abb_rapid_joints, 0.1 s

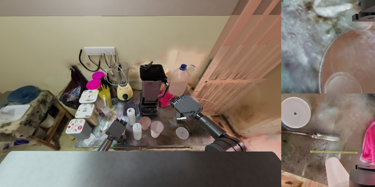R joints -125 111 -151 147 -42 -53 142, 368 -246 285, 8 -21 -97, -99 6 -9, 95, tips -60 -41 149, -88 -147 147, -64 -168 144, -6 -90 64. L joints -71 -80 -49 89 -77 24 -80, 321 172 70, -11 25 -96, 99 8 -9, 70, tips -57 72 136, -76 159 130, -44 166 129, -11 105 32. Torso joints 399. Base. Head 0 49. Camera 60 1 818, 66 0 -75, 0 -100 0
T_ROB_R: MoveAbsJ [-125.4,111.1,-151.3,146.8,-42.1,-52.6,141.8], vmax, fine, tool0;
T_ROB_R: g_MoveTo 95.1;
T_ROB_R: Set_thumb [-59.6,-40.7,149.3];
T_ROB_R: Set_index [-87.7,-147.4,146.8];
T_ROB_R: Set_middle [-64.1,-167.8,144.2];
T_ROB_R: Set_ring [-5.6,-90.0,63.6];
T_ROB_L: MoveAbsJ [-70.8,-80.1,-49.5,88.5,-76.9,23.9,-79.7], vmax, fine, tool0;
T_ROB_L: g_MoveTo 69.5;
T_ROB_L: Set_thumb [-57.1,71.9,136.1];
T_ROB_L: Set_index [-75.7,158.9,130.0];
T_ROB_L: Set_middle [-44.4,165.8,129.4];
T_ROB_L: Set_ring [-11.2,104.9,32.3];
Set_torso [398.9];
Set_base [0.0,0.0,0.0];
Set_head [0.0,48.7];

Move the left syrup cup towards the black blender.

T_ROB_R: g_MoveTo 97.3;
T_ROB_R: Set_thumb [-59.2,-41.3,149.0];
T_ROB_R: Set_index [-87.4,-146.9,146.7];
T_ROB_R: Set_middle [-63.8,-167.3,144.2];
T_ROB_R: Set_ring [-5.6,-90.1,63.8];
T_ROB_L: g_MoveTo 67.9;
T_ROB_L: Set_thumb [-56.7,71.6,136.1];
T_ROB_L: Set_index [-75.5,158.6,130.0];
